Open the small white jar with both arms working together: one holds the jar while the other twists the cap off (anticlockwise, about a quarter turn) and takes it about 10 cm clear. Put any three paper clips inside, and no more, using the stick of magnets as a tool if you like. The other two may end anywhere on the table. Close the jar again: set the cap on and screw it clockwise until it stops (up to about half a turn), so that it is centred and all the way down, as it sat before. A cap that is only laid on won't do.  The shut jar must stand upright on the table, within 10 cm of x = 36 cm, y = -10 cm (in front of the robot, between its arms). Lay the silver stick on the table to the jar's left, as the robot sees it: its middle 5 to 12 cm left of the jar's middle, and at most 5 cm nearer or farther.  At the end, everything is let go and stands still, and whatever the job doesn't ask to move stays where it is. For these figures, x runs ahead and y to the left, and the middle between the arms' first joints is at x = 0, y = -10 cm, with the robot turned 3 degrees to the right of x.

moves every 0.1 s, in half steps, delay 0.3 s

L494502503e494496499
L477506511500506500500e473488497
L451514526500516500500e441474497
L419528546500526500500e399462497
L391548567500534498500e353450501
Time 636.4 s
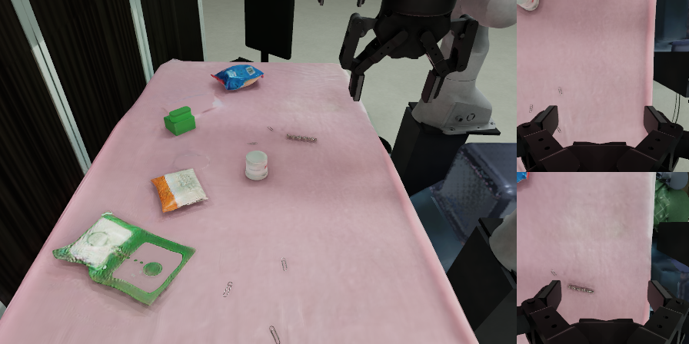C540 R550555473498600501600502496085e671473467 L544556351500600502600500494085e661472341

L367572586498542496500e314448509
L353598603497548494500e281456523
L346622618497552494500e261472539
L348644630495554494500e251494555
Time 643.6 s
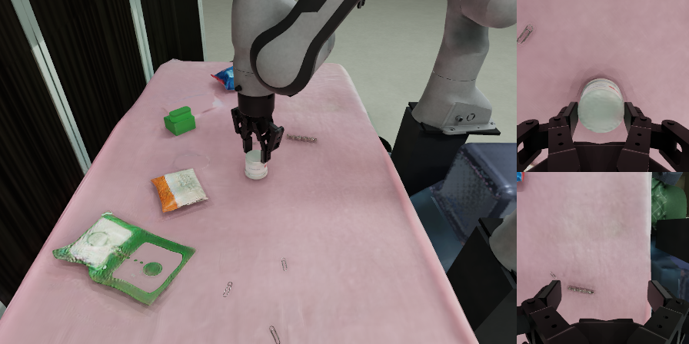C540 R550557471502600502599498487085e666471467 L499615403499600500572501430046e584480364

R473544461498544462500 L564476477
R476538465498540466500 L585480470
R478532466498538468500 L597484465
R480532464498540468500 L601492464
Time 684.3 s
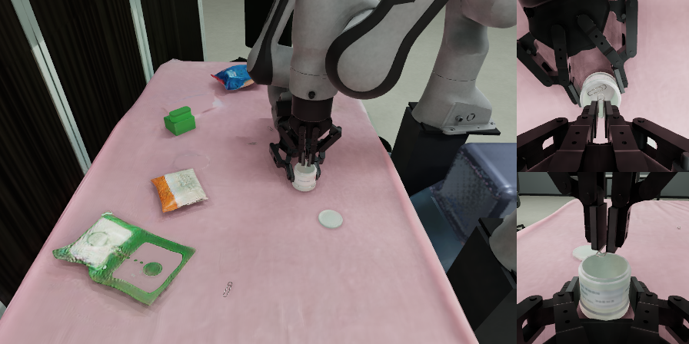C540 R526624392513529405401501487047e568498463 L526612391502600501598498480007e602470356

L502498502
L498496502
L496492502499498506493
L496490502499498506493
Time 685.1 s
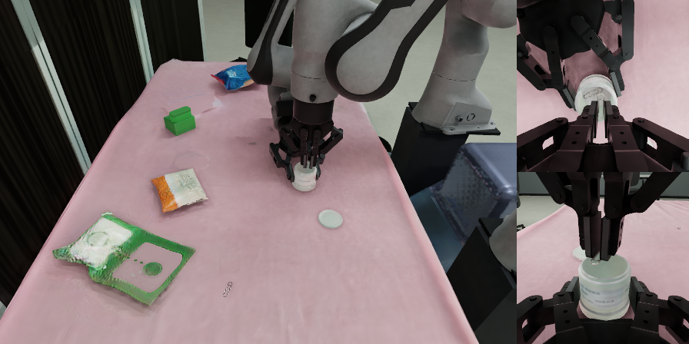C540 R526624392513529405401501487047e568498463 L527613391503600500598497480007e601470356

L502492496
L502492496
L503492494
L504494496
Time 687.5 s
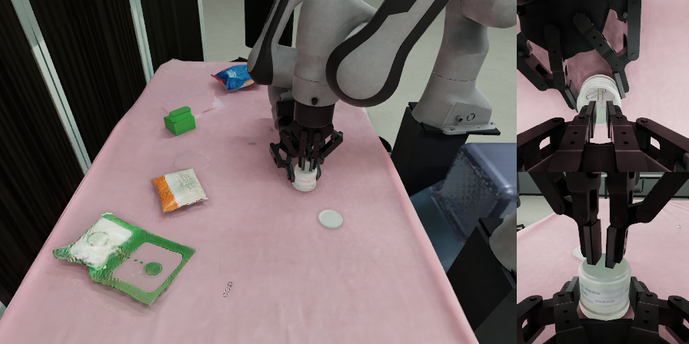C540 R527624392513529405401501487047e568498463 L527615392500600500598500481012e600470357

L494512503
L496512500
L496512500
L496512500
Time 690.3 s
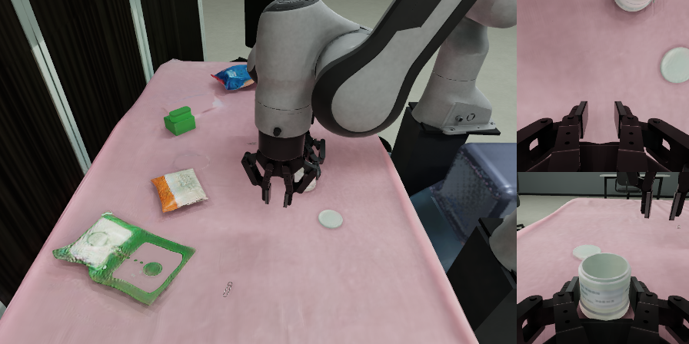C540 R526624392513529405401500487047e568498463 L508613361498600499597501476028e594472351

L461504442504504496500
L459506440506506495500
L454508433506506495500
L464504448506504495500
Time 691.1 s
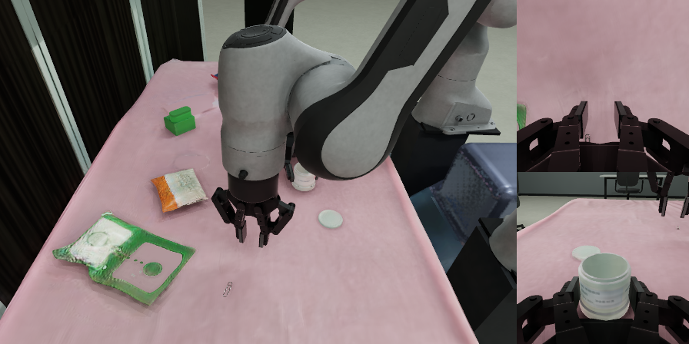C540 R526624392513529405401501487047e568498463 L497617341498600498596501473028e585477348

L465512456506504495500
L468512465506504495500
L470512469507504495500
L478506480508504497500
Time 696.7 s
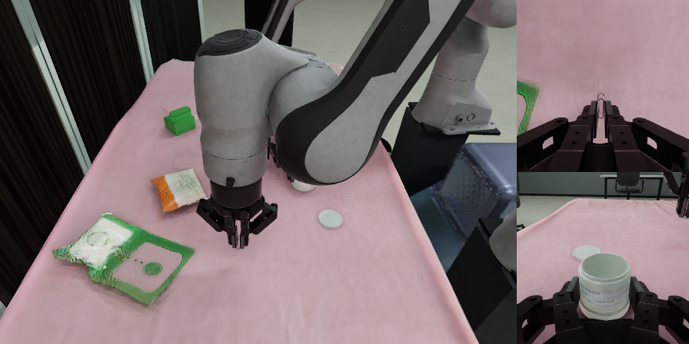C540 R526624392513529405401501487047e568498463 L493616342499600501600501494007e582478349

L574460570498468498493
L563464557500476498493
L565466559500474500493
L567468561498472500493
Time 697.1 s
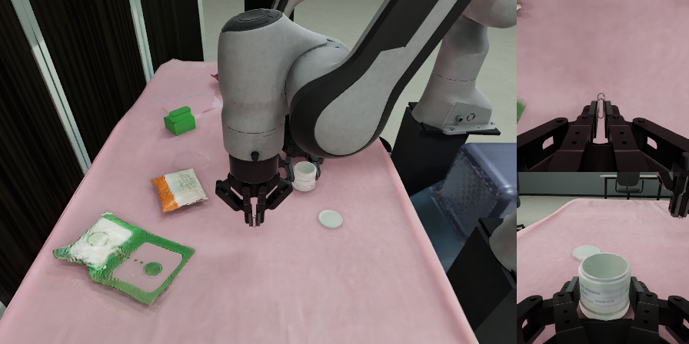C540 R526624392513529405401501487047e568498463 L500614354500600501600500510007e588475351

L572470568498468500493
L561472557498476500493
L561474561500474500493
L564476565500472502493
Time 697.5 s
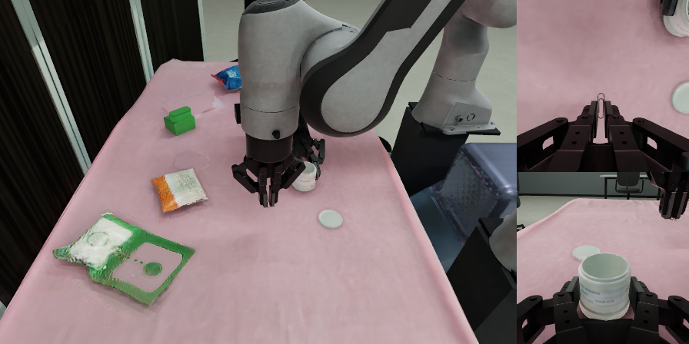C540 R526624392513529405401501487047e568498463 L507612364501600500597499523007e593473353

L569476573500468502493
L559478558498476502493
L559480560498476502493
L556482554498476502493
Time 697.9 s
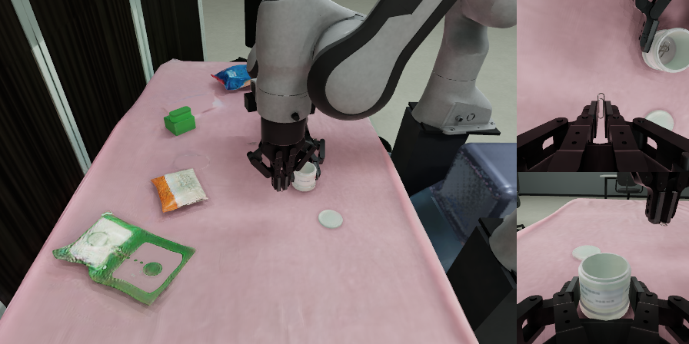C540 R526624392513529405401501487047e568498463 L513611374501600501593499536007e597471354

L554484552500476502493
L552486546500478502493
L542486533500484502493
L537486526500486502493
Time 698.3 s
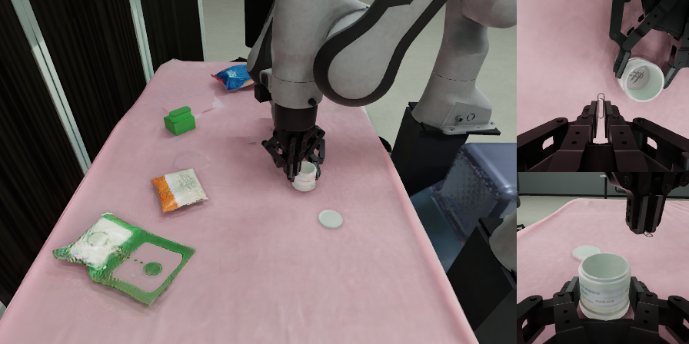C540 R526624392513529405401501487047e568498463 L519611383501600500589499546007e600470355

L535488520498490502493
L532488516498492502493
L530488517498494502493
L528490515500494504493
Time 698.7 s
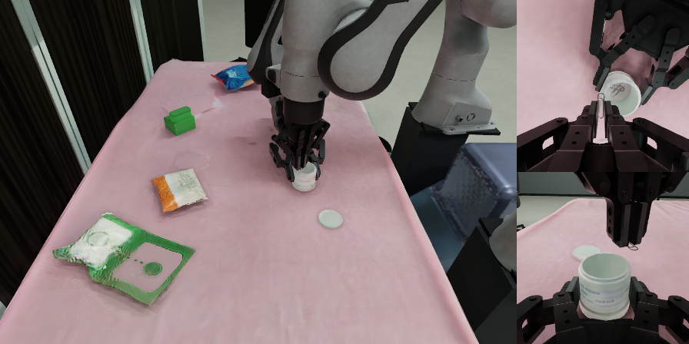C540 R526624392513529405401501487047e568498463 L522612388501600500585499552007e601470357

L525488509
L523490505
L522490501
L520492502
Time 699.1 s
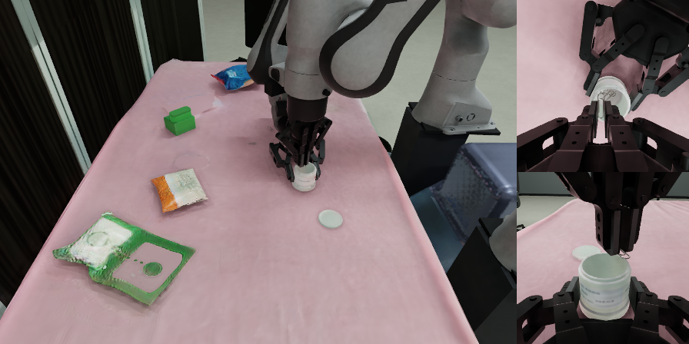C540 R526624392513529405401501487047e568498463 L523612391501600500584499554007e601470357

L520496502
L518496502
L518494502
L516492500
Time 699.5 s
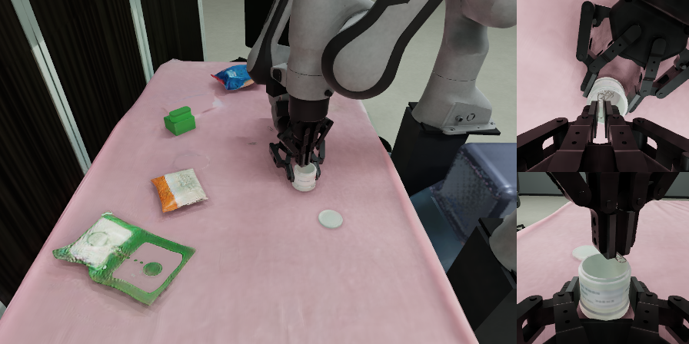C540 R526624392513529405401501487047e568498463 L524613392501600501584499555007e601470357

L516492500
L516492500
L516492500
L514492500
L512490499
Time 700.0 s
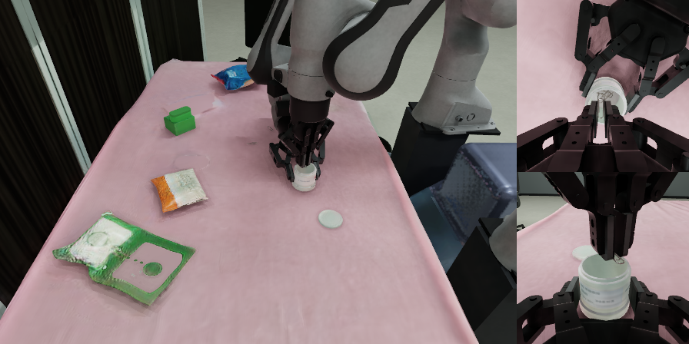C540 R526624392513529405401501487047e568498463 L525613392500600501584499555007e601470357

L508490499
L504490498
L502494498
hold
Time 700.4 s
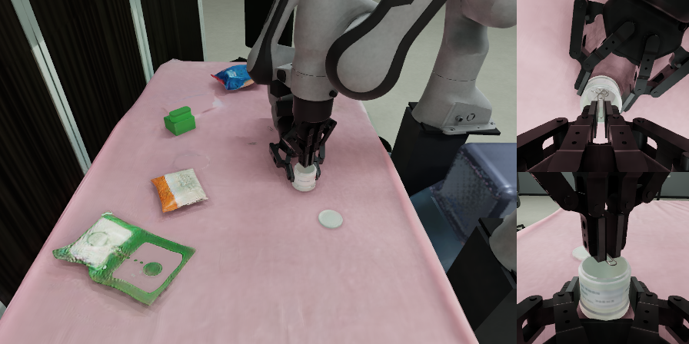C540 R526624392513529405401501487047e568498463 L526613392500600500583500555007e602470357

hold
L498504498
L498504498
L498504498
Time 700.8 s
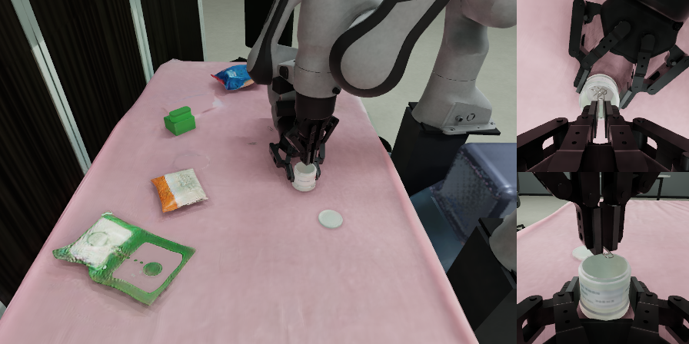C540 R526624392513529405401501487047e568498463 L527611392499600501583500555007e603469356

L498504498
L498504498
L498504498
L498504498
L498504498
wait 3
L496500502
L496498502
L496498502
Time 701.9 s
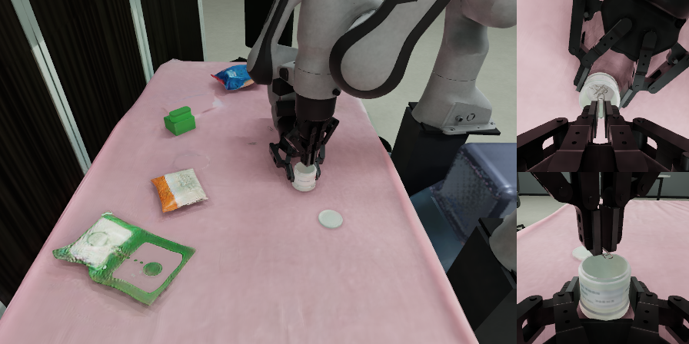C540 R526624392513529405401501487047e568498463 L527612391500600500583500556007e603469356

L496498502
hold
hold
hold
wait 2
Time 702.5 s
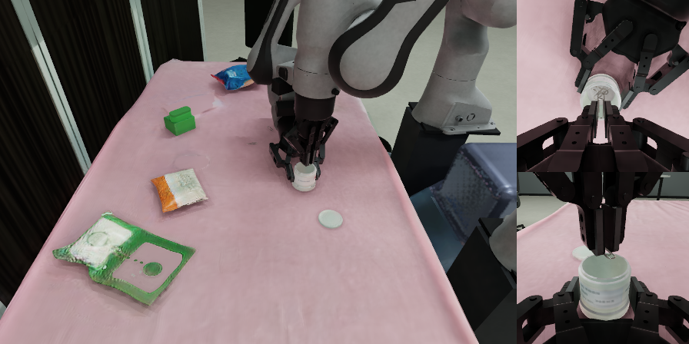C540 R526624392513529405401501487047e568498463 L526612392499600501583500556007e603469356

L500510500
L498520500
L498526500
L496530502
L494526503
L494522505
L495514507502500502514
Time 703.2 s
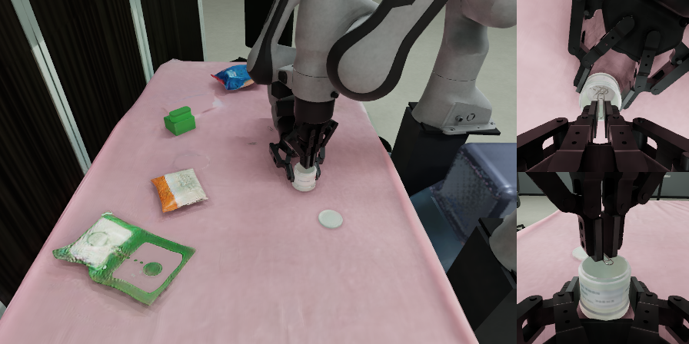C540 R526624392513529405401501487047e568498463 L527614391501600499583500556007e601470358

L495508507502500502505
L495502507
L496502504
hold
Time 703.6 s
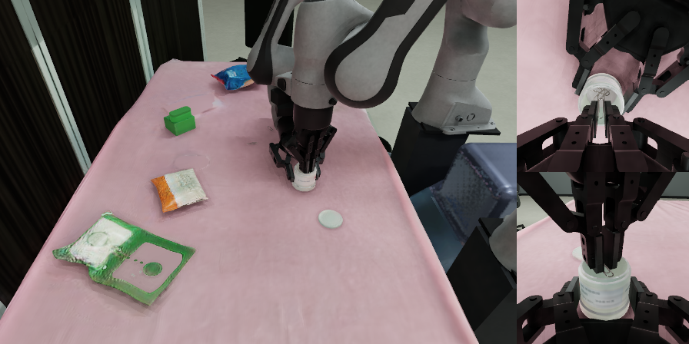C540 R526624392513529405401501487047e568498463 L526617391501600499583500555016e599471359

hold
hold
hold
hold
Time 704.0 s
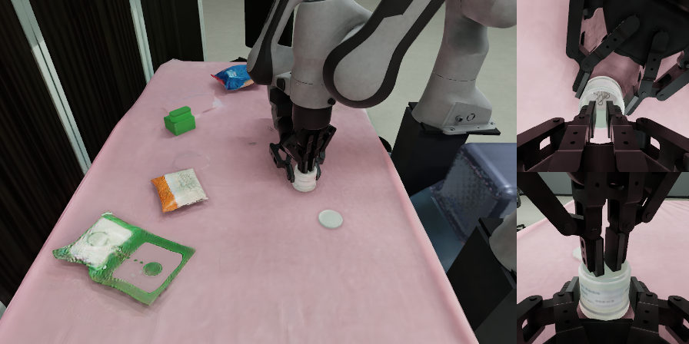C540 R526624392513529405401501487047e568498463 L526617391501600499583500555012e599471359

hold
hold
L502486500
L502472500
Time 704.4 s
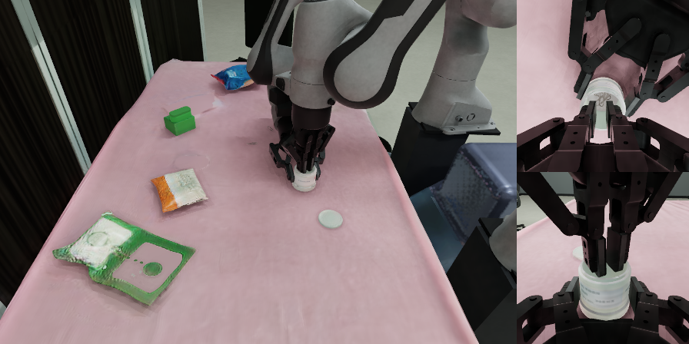C540 R526624392513529405401501487047e568498463 L526617392500600500583500556012e599471359

L502460500
L504446500
L506450497
L507458495
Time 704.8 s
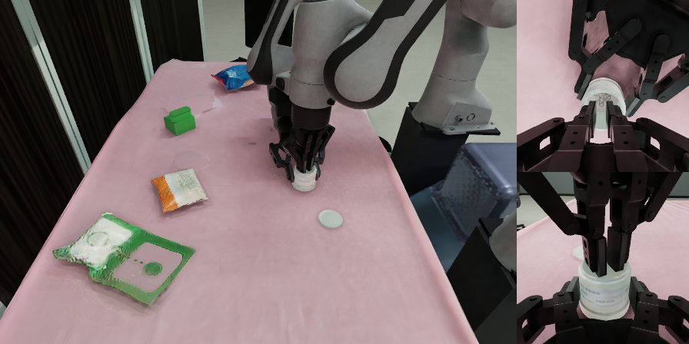C540 R526624392513529405401501487047e568498463 L525616392500600500583500556012e599471359

L511468489
L514478484498498496500
L525488455498486496540
L536496427498474496540
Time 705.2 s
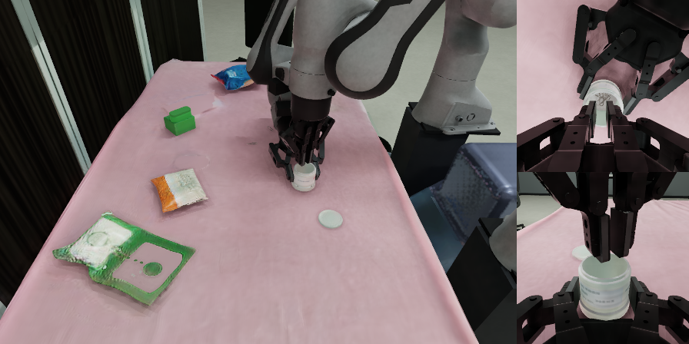C540 R526624392513529405401500487047e568498463 L524612393499600501583500556012e602470357

L544506406498464496540
L549512398498458498540
L546514408498460502535
L545522414498460502526
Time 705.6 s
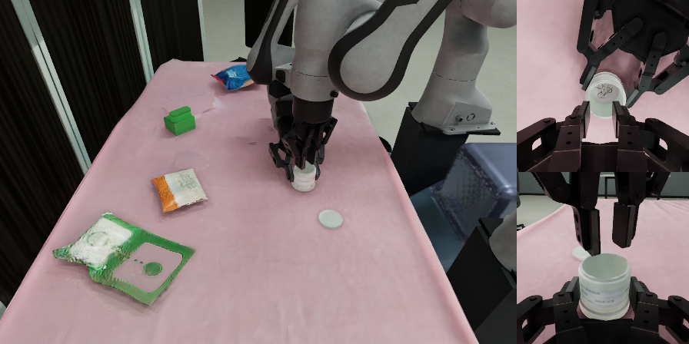C540 R526624392513529405401500487047e568498463 L527613387501600501578499562033e603469355

L542528425498462502518
L539528433498464502509
L532530446500468502500
L526530459500474500500
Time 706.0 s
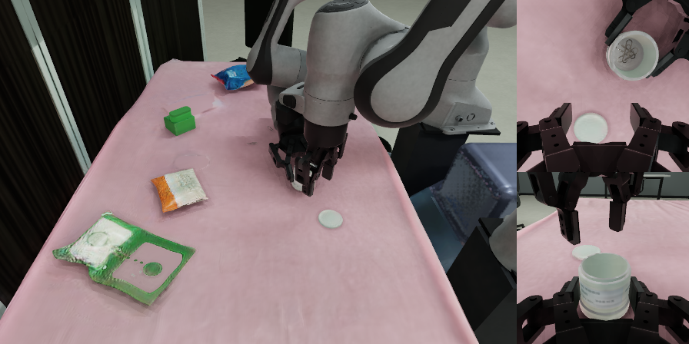C540 R526624392513529405401501487047e568498463 L531617375501600500567499575063e604469353

L519528470500478500500
L512528481498482500500
L509526487498484500500
L507520491498488500500
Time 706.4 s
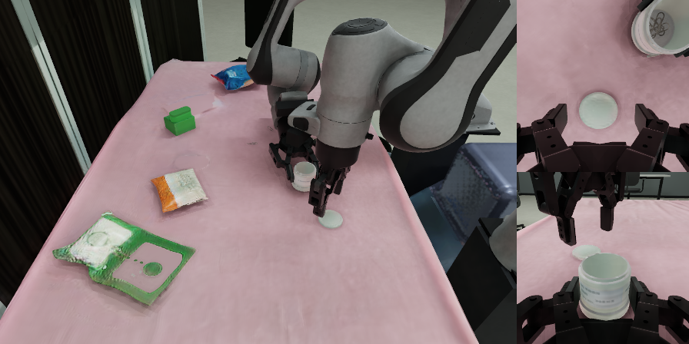C540 R526624392513529405401501487047e568498463 L535622367500600501555499584068e602469352

L505518493500490500500
L506516497500494500500
L506514499
L506514501
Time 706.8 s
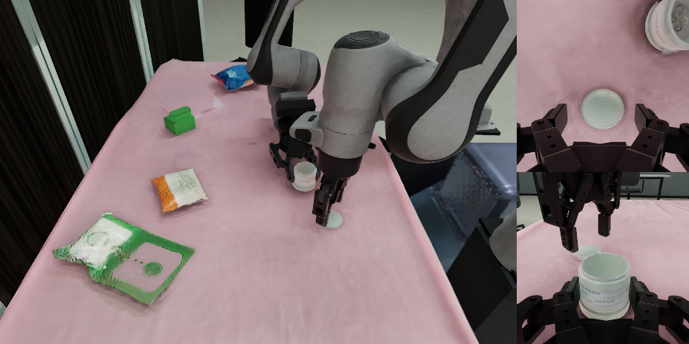C540 R526624392513529405401501487047e568498463 L536625365500600500551500586068e600470353

L506512501
L504512500
L504510500
L502508498
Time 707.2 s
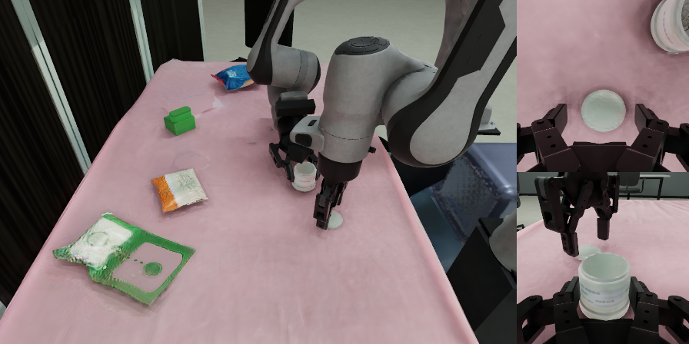C540 R526624392513529405401501487047e568498463 L536627365500600500549500587068e598471354

L502508500
L502506500
L500504500
hold
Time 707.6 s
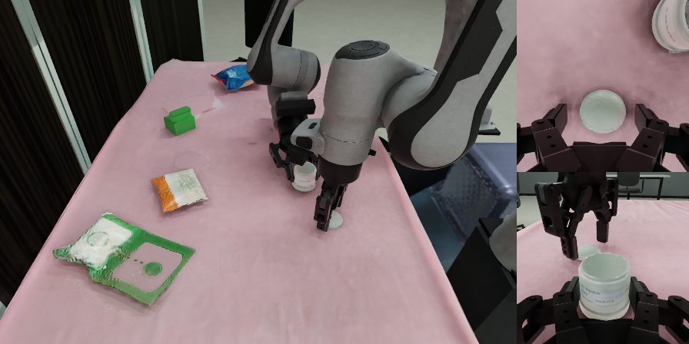C540 R526624392513529405401501487047e568498463 L536628365500600500549500587068e597471355

hold
hold
L500502500500500500460
L500502500500500500460
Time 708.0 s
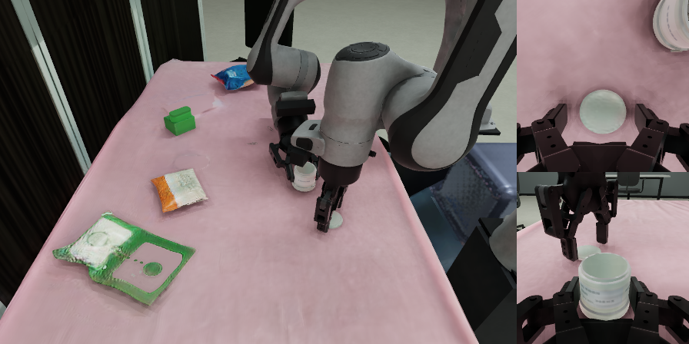C540 R526624392513529405401501487047e568498463 L536628365500600500549500587068e596472355

L500502500500500500460
L500500500500500500460
L500500500500500500460
L500500500500500500460
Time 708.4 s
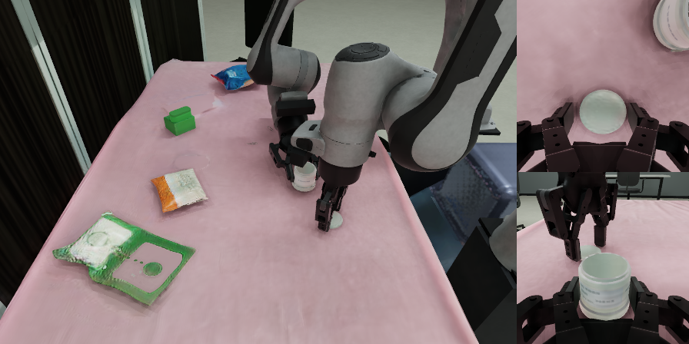C540 R526624392513529405401501487047e568498463 L536629365500600500549500587047e596472355

L500500500500500500460
hold
hold
hold
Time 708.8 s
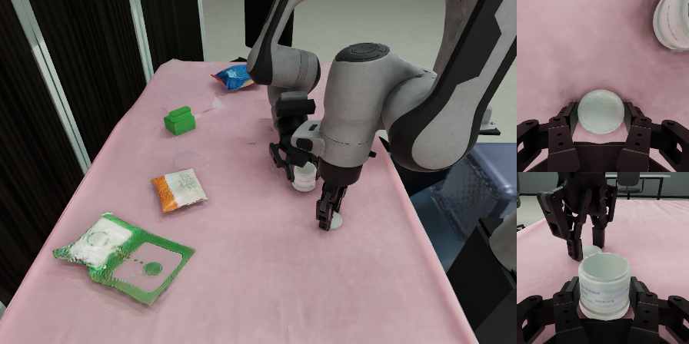C540 R526624392513529405401501487047e568498463 L536628365500600500549500587046e597471355

hold
L498474502500502500490
L498450504500504500490
L494426517500510498490
L495408529500512498490
L490408551500512498490
L488416568500512498490
L488430572498512498490
L487450578498512498490
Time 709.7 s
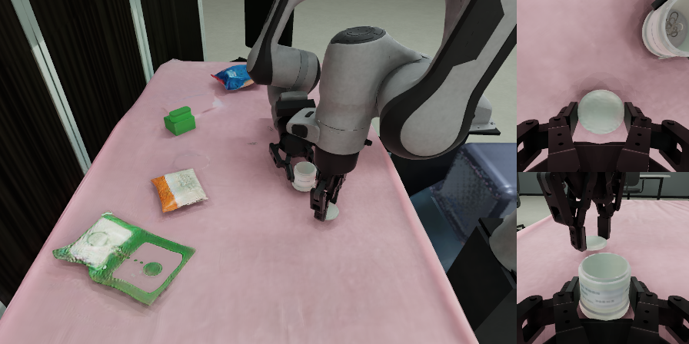C540 R526624392513529405401501487047e568498463 L533620368499600501555500583046e602469352

L486468574496512496490
L488480568496510496490
L488488558496508496490
L492494535495504494490
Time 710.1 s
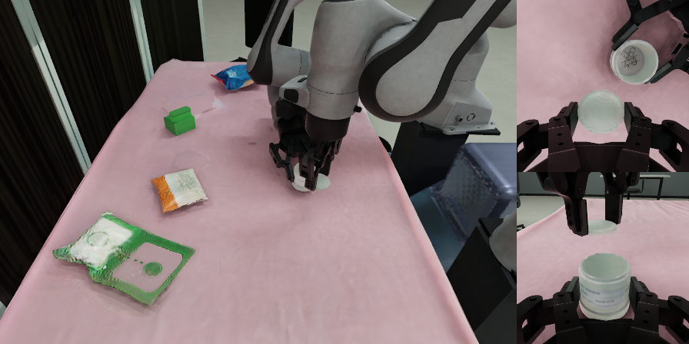C540 R526624392513529405401501487047e568498463 L529612380498600502562499579046e607468351

L495502527495502494490
L497506523495500494490
L497506525
L499506524
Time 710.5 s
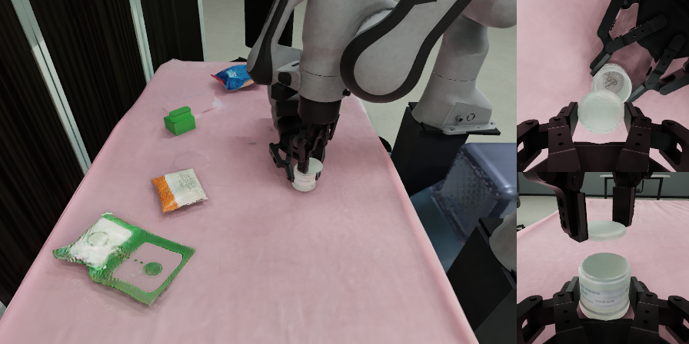C540 R526624392513529405401501487047e568498463 L527610387498600502566500575046e606468354

L500504520498498496490
L502506516
L504506514
L503510512
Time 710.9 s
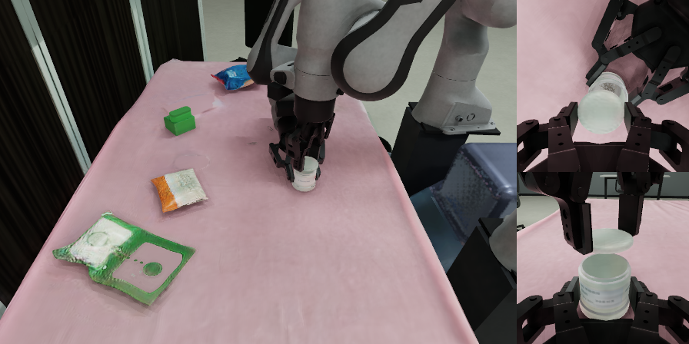C540 R526624392513529405401501487047e568498463 L525612390498600501567500574046e603469356

L503512510
L503508508
L503504506
L503500506
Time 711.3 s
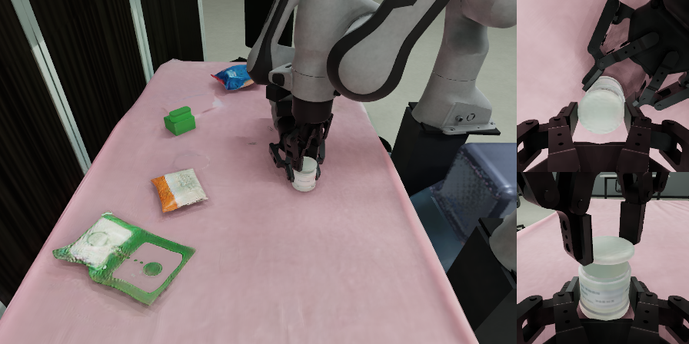C540 R526624392513529405401501487047e568498463 L525613391499600501567500574046e602470357

L503498506
L503496506
L503496506
L502496504
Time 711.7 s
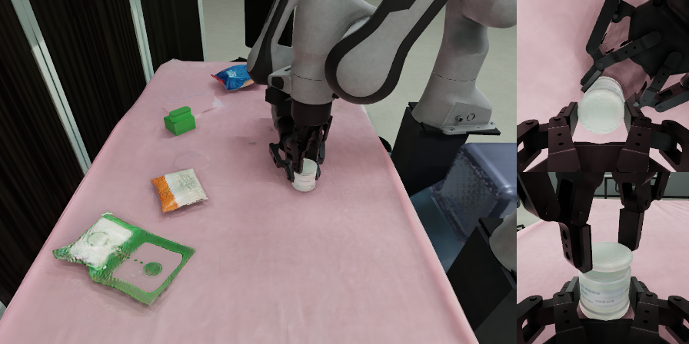C540 R526624392513529405401501487047e568498463 L525614391500600501567500574046e601470358

hold
hold
L500498496
L499498494
L500498496
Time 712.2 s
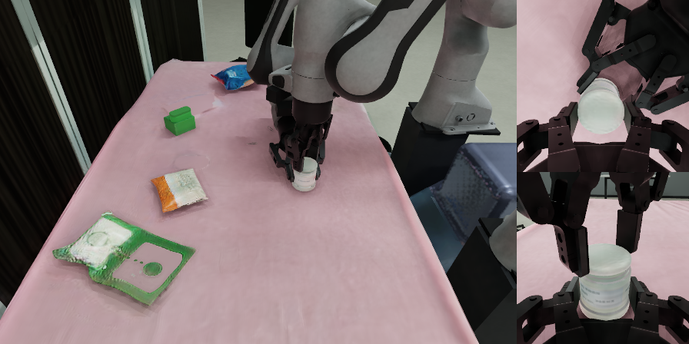C540 R526624392513529405401501487047e568498463 L526614393500600501566500575046e601470358

hold
hold
hold
hold
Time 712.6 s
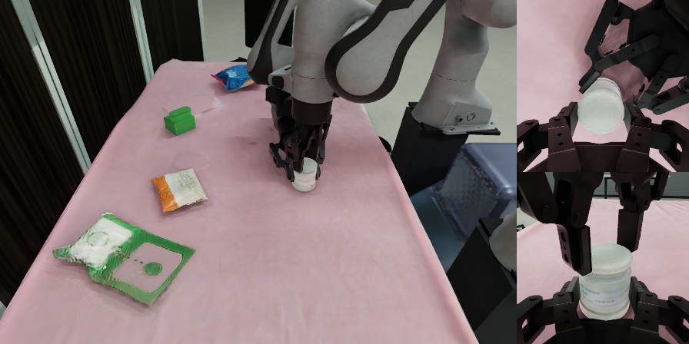C540 R526624392513529405401501487047e568498463 L525614392500600500566500575046e601470358

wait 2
L502502500
L502506500
L502508498
L502512498
L502514498
L502516498
L502518498
L500518500
L500518500
L500518500
L500518500
L500516500
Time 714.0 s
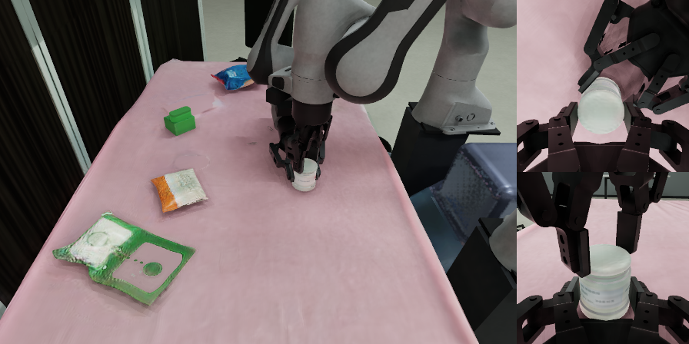C540 R526624392513529405401501487047e568498463 L526615392500600500566500575046e600471359

L500514500
L500514500
L500514500
L500514500
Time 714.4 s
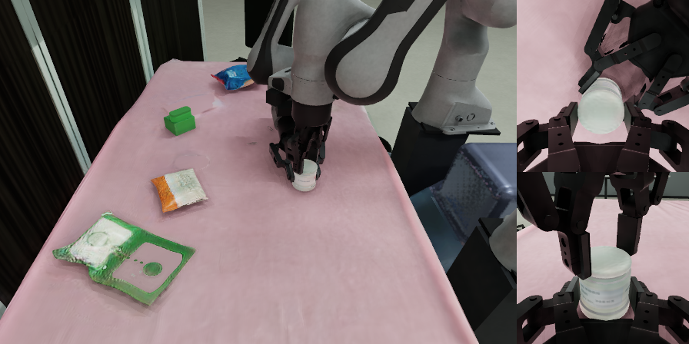C540 R526624392513529405401501487047e568498463 L526615392500600500566500575046e600471359

L502512500
L502508500
hold
hold
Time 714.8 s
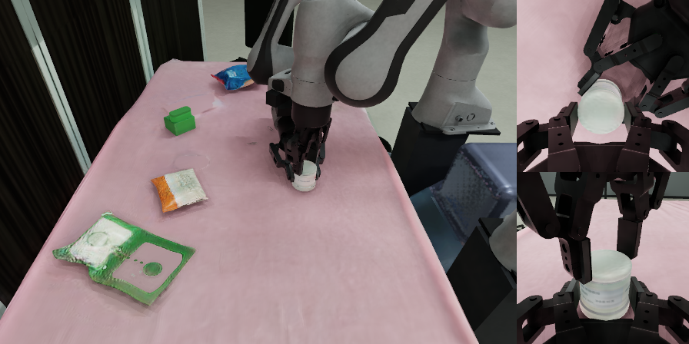C540 R526624392513529405401501487047e568498463 L525617392500600500566500575046e599471359

hold
hold
hold
hold
hold
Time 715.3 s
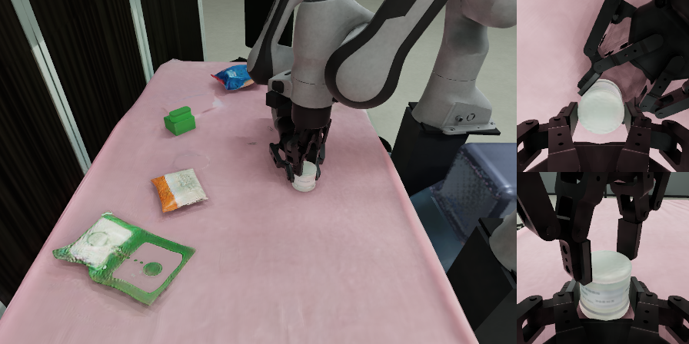C540 R526625392513529405401500487047e568498463 L526617392500600500566500575046e599471360

hold
L502502498500524498490
L502502498500548498490
L502502498500566498490
L502502498498572500490
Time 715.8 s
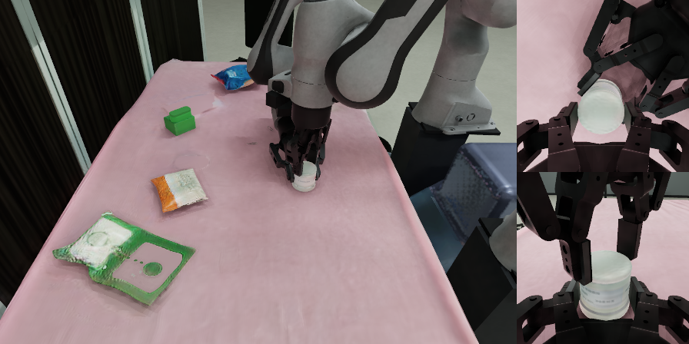C540 R526625392513529405401500487047e568498463 L525617392500600500567500574046e599471360

L502502498498576500490
L502502498498578500490
L502502498498580500490
L502502496498580500490
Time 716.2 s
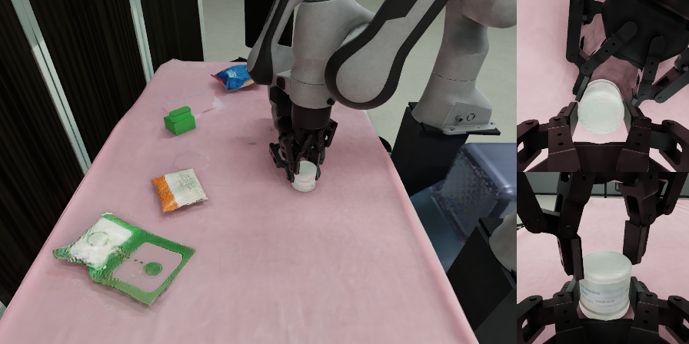C540 R526625392513529405401500487047e568498463 L526617393500600501587499550046e599471359

L502502496498582500490
L500502496496582500490
L500502496496582500490
L499502494496582500490
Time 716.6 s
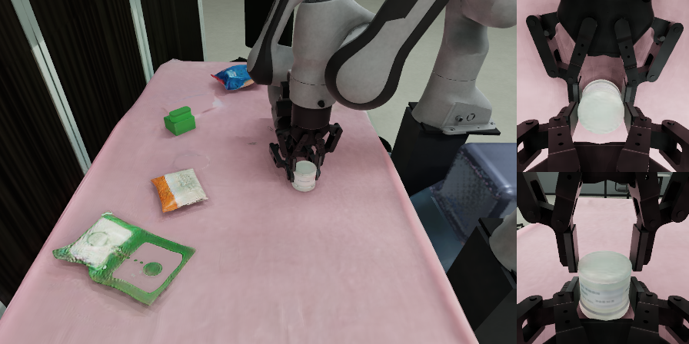C540 R526625392512529405401500487047e568498463 L526617393500600502600499507046e598471359

L499502494496582500490
L499502494496582500490
L499502494496582500490
L499502494496582500490
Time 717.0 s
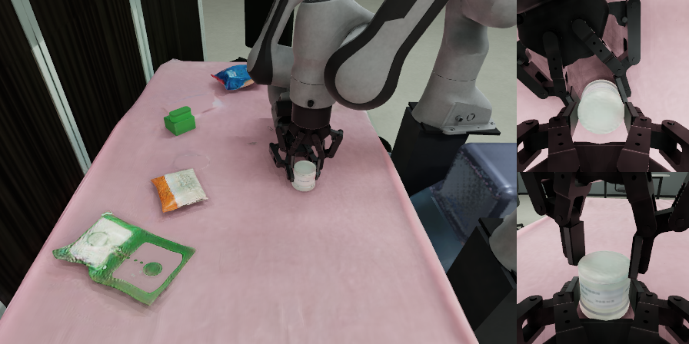C540 R526625392512529405401500487047e568498463 L526617393501600502596500472046e598471358

L499502494496566500490
L499502494496554500490
L499502494496544500490
L499502494496540500490
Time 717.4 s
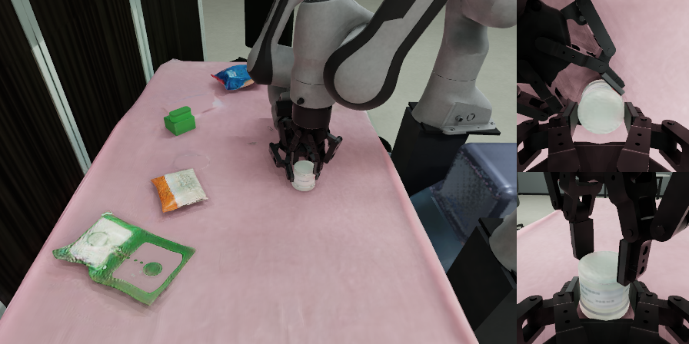C540 R526625393512529405401500487047e568498463 L526617393501600501575500434046e598471357

L500502496496534500490
L497502494496526500490
L497502494496518500490
L497502494496514500490
